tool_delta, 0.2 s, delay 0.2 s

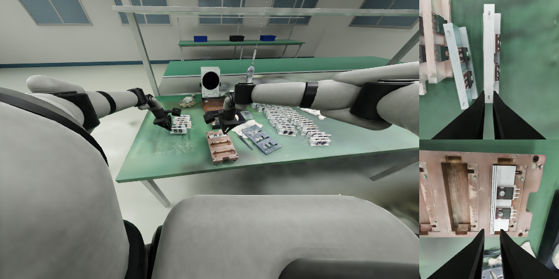R 76 392 440, -8 100 4, -22 -5 97, 18. L -227 439 515, 26 96 0, -1 0 -100, 9. Base. Camera 475, 0 72 70, 100 0 0

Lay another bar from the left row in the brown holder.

R520497470471506491502 L527515464493502488491 B500500500
